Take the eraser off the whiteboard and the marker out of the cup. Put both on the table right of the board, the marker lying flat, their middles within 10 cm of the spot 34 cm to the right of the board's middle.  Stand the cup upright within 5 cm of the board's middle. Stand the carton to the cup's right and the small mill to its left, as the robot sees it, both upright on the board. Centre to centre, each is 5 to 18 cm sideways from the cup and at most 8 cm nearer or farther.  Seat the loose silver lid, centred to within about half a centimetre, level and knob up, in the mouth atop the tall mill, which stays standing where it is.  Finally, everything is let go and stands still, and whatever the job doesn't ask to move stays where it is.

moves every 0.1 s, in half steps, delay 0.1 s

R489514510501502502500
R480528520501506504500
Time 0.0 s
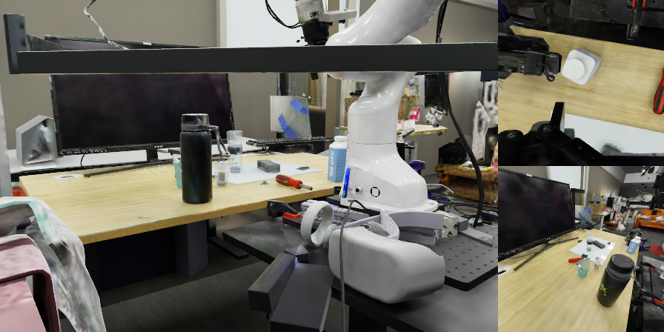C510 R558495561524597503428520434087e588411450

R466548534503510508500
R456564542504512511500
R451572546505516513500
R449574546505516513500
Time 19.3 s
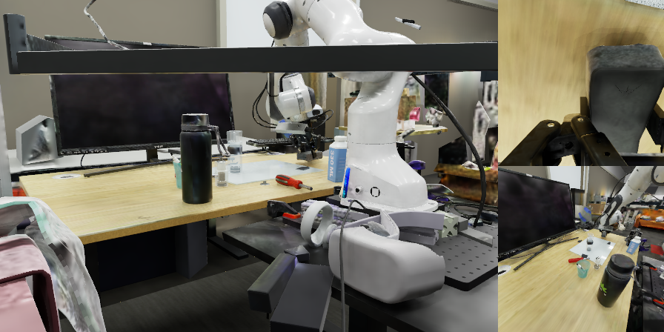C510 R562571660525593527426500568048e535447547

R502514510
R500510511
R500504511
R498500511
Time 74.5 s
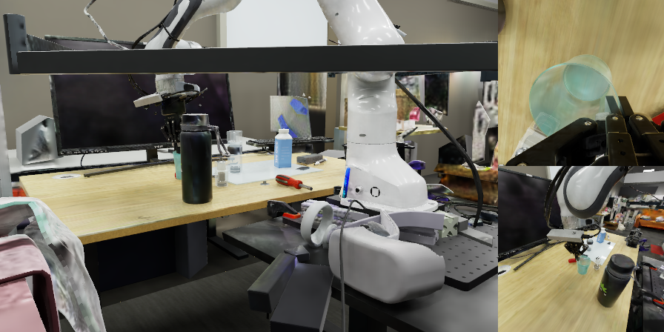C510 R444550558510599490429514569004e518423500

R520442550
R531442561
R537444565
R542450563
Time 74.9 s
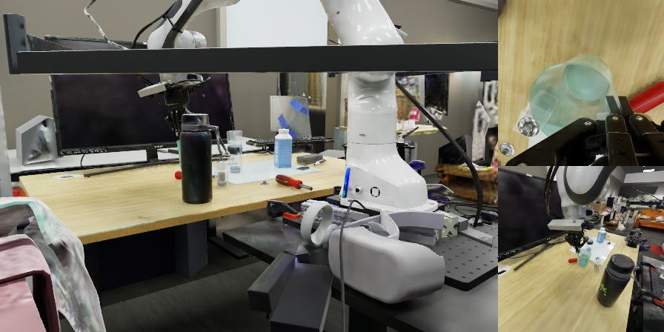C510 R448541566510599491430513571004e521421502

R545454560
R550458556498494501496
R555460552499494503496
R561464546499494503496
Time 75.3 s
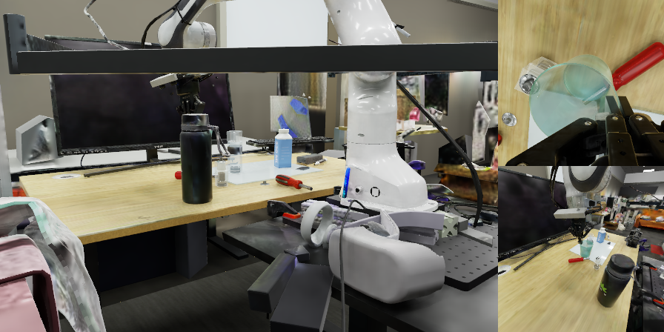C510 R456534576510599491431514571004e526419504

R569468538499494503496
R579476529497492503496
R584482520497492503496
R590488514497492503496
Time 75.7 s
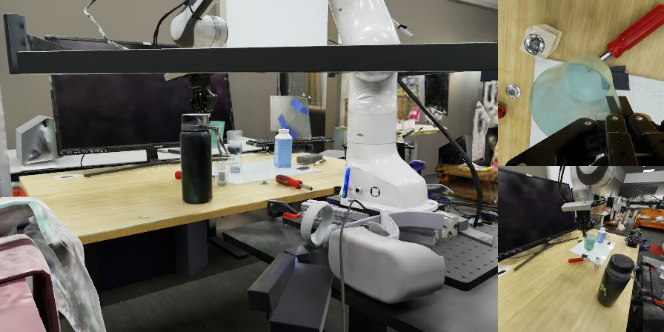C510 R466529583511599492431514571004e531416505

R591492509497494503496
R590498507498494505496
R590502507498492507496
R588508513498492507496
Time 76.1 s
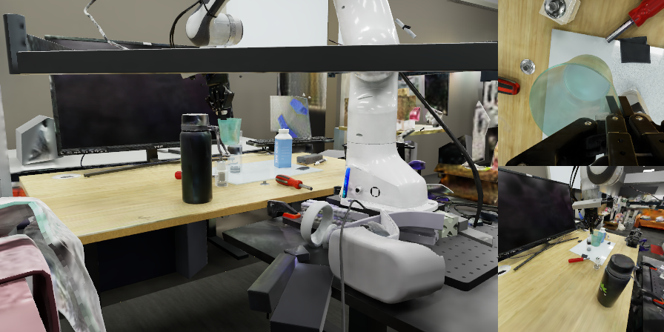C510 R480528586513599490432516571004e537413505

R585512518501492508496
R579518529503492508496
R574522535503492508496
R564528547503494508496
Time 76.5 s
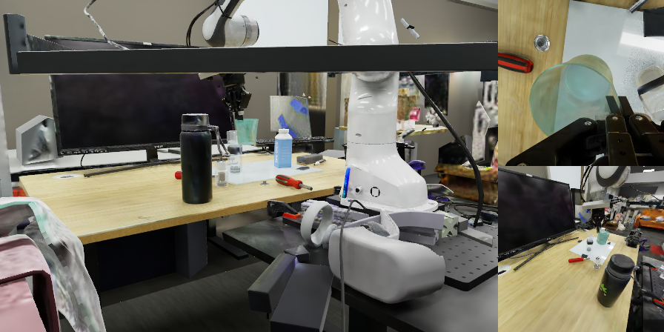C510 R494529590512599489431517571004e542411506

R557534556503494508496
R546538566503494508496
R535546577503494508496
R523554585502494506496
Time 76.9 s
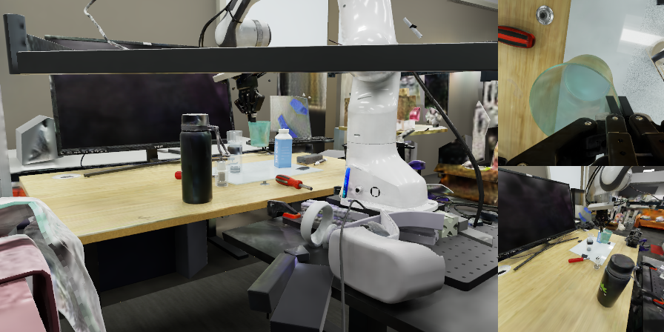C510 R504532597511599489431516571004e542412509

R513558593502494506496
R502564599504494505496
R497568601504494505496
R491574597503494503496
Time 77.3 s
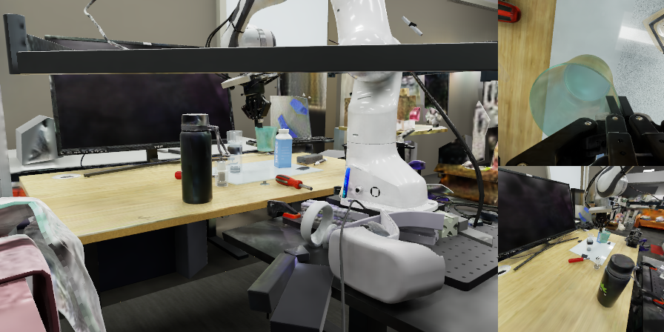C510 R508538608511599489431515571004e537417515

R486576590501494504496
R484564572502494506496
R483564557502494506496
R482558545503494508496
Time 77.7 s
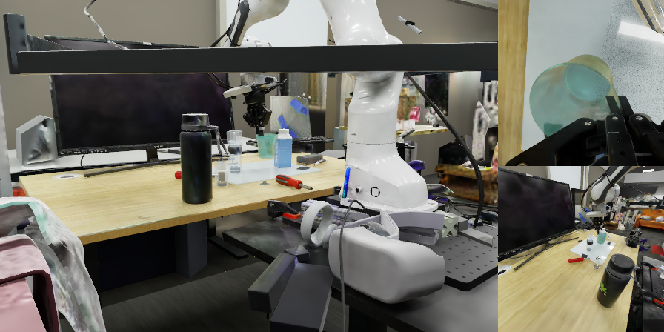C510 R509546616512599489431517570004e532423522

R482554538503494508496
R483550534503496508496
R483542530503496508496
R484538525503496508496
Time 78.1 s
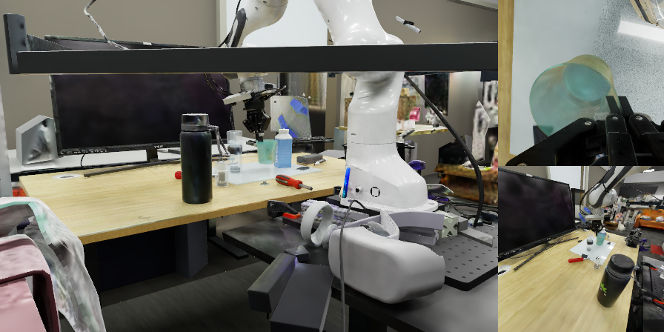C510 R509551619513599489431517570004e529427525

R485536523503494508496
R484538521503494508496
R485538518503494508496
R485540518503496508496
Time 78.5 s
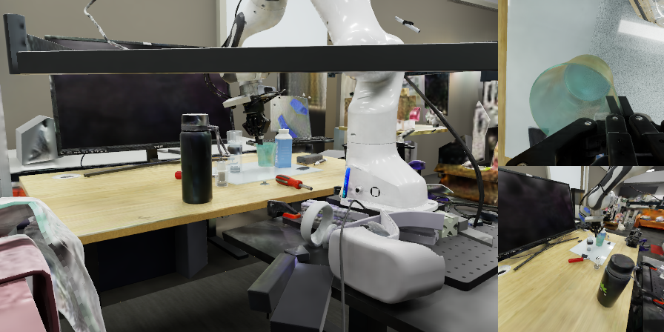C510 R508553619513599489431517570004e528429526

R485534518503496508496
R486530520503496509496
R486524520503496509496
R487520517503496509496
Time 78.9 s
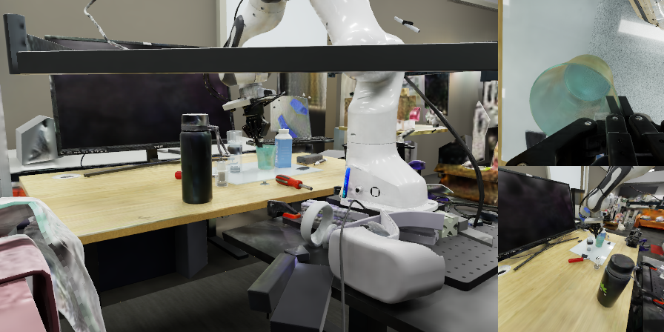C510 R508555619513599489431517570004e528430527

R487520517503496508496
R487520516503494508496
R490518514502496506496
R495514510
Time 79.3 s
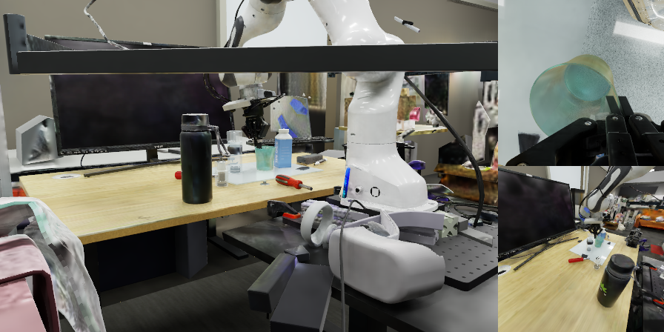C510 R507557621510599490429514569004e528430528

R498506505
R499506503
R499506503
R499506503
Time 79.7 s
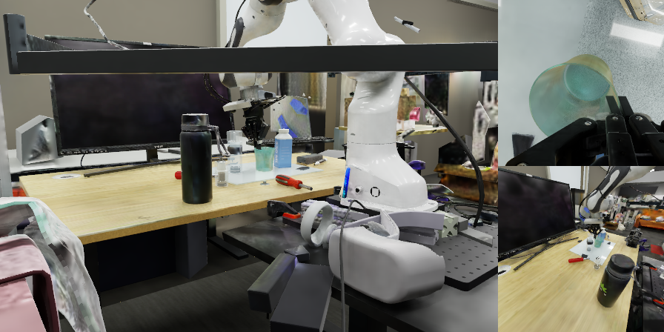C510 R507557621510599490429514569004e527431528

R498504501
R498504501500500500538
R498504501500500500538
R500504500500500500536
R502500499500500500526
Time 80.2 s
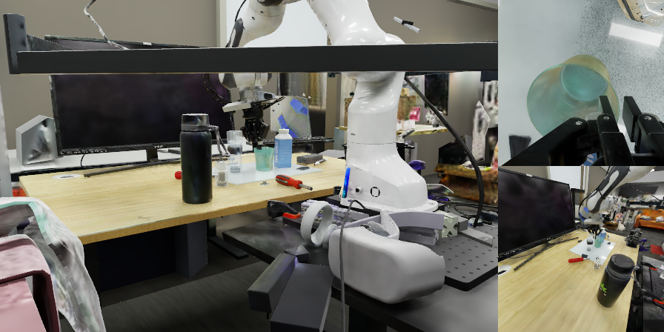C510 R506559622509599491429513569025e527431529

R501492497500500500517
R501488497500500500508
R501490497
R502490495
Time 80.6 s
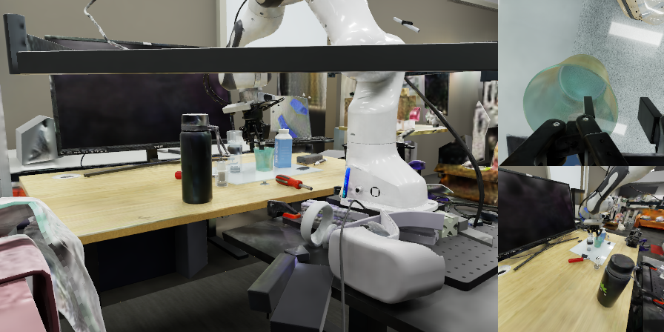C510 R506559622510599491429513569042e527432529

R504492494
R504492494
R504492494
R504494492
R505496492
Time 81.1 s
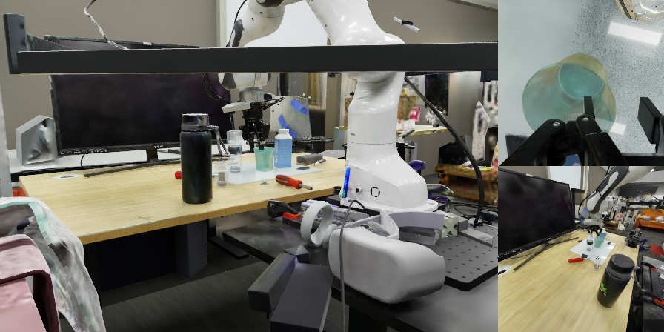C510 R506558622509599492429512569042e527432529

R504482492
R504470494
R502446489497500499514
R503430484498498501514
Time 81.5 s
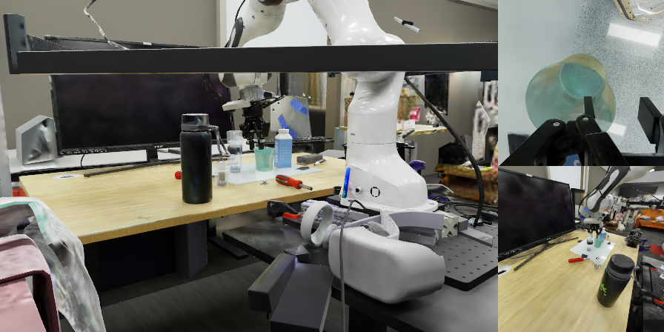C510 R506555622508599491429512569045e529429527

R508424463499496503526
R511428443497494503517
R515440420497492503530
R515448407498490505522
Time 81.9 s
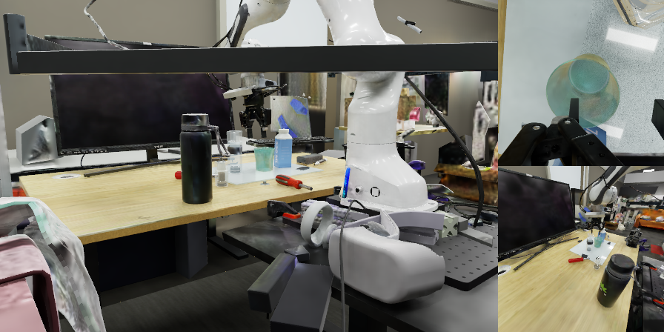C510 R506544618506599490427511568073e534423523

R513456402496490506514
R510462398496488508500
R502468401499488509500
R496474401499488509500
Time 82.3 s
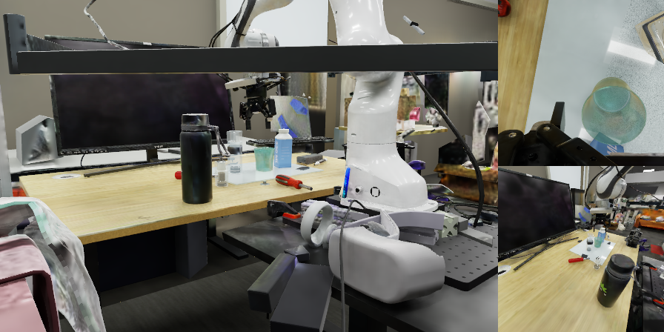C510 R507538604503599486424511564087e541415515

R483482406502488510500
R471490410502490510500
R461500416502490510500
R455506423502490510500
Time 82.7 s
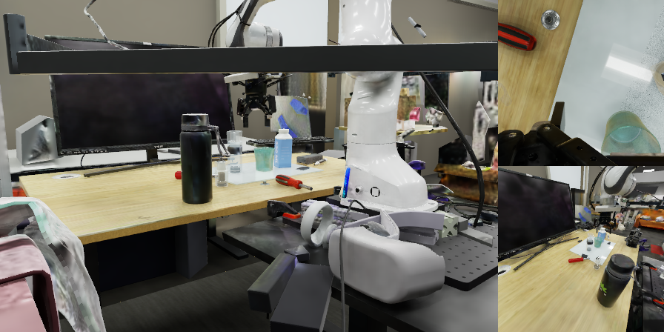C510 R504536589499599483420509559087e547410508

R447512430502492510500
R439516433502492512500
R435518434500494513500
R434520437500496513500
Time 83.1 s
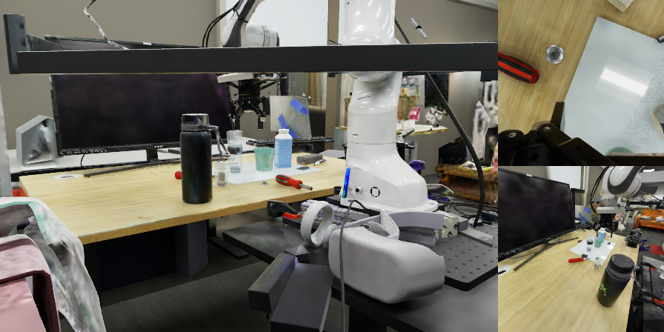C510 R496538578496598481416507554087e550408504

R434518437500496513500
R436518441500496513500
R453512460502496510500
R459512464502498510500
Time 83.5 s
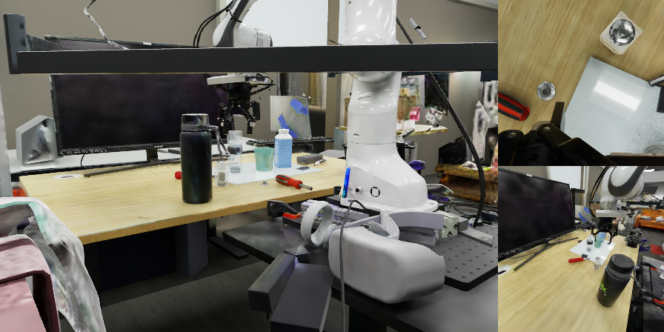C510 R487540568493597479414505551087e549408502

R463512469501498508500
R463512469501500508500
R468510478503500508500
R472514482503500508500
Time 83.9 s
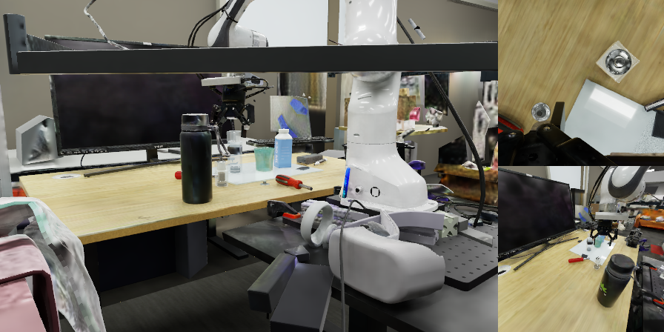C510 R483542562491597478413503549087e548407501

R476516487502502506500
R479518490502502506500
R479520495
R480520497
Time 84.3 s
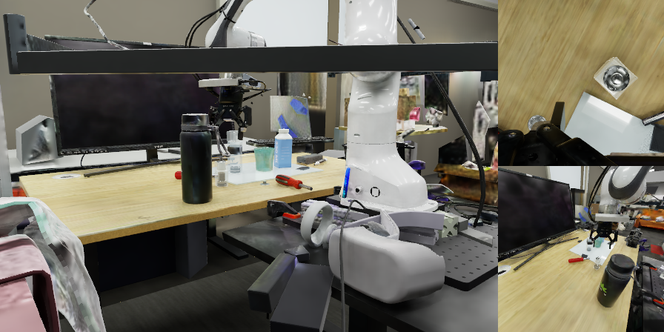C510 R481543559490597477413502549087e548408501

R480522499
R480524499
R482524502503502503500
R485522506
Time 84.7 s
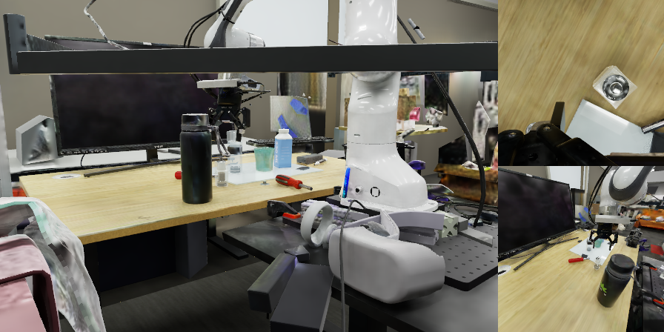C510 R480544557489597477413502548087e547408501

R486520509
R489516510
R487516511
R487516511
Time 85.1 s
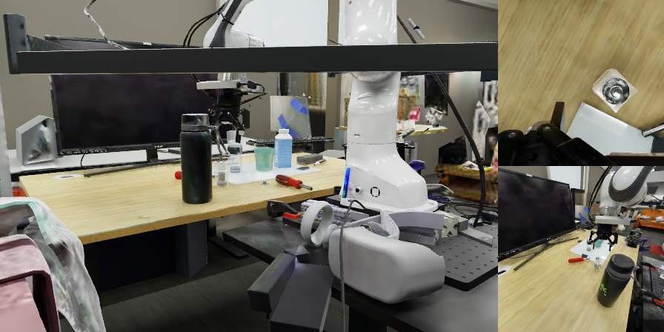C510 R479545557488597477413501548087e547408501

R491514510
R494510507
R496504506
R495500504
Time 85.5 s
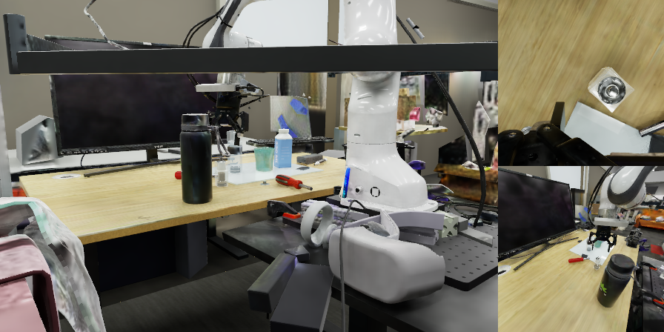C510 R479547558488597478413500549087e545408501

R495496504
R497496503
R497496503
hold
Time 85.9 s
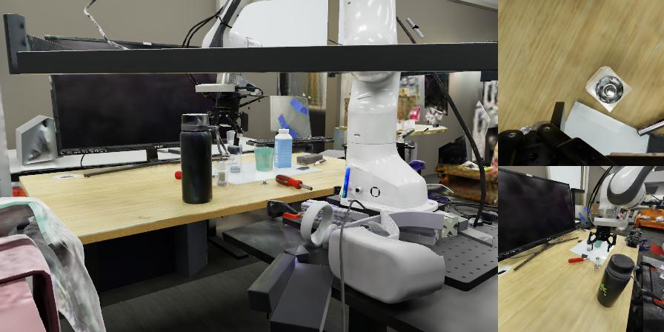C510 R478546558488597479413500549087e545409501

hold
hold
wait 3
R503506497500514500500
R505510496500528500500
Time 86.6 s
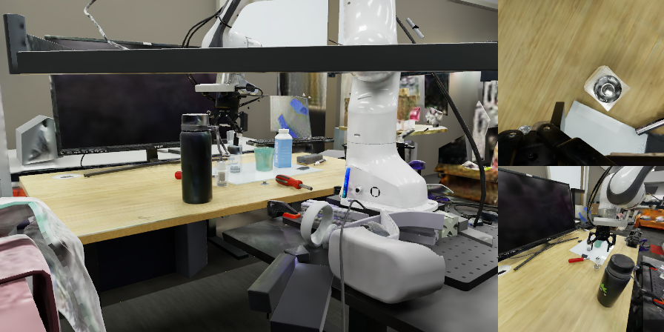C510 R478546559487597478413500550087e545409502

R508516497499542498494
R511520496501550497494
R513522495502554499492
R512522493502554499500
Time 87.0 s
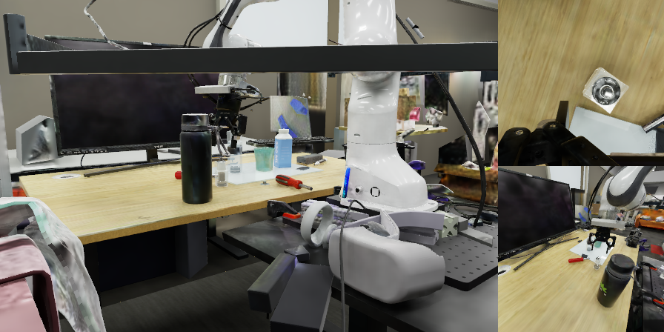C510 R478549559483597480425501567081e544409502

R512520491504554499495
R512520491504554499500
R511518490504556499495
R511518490502556499500
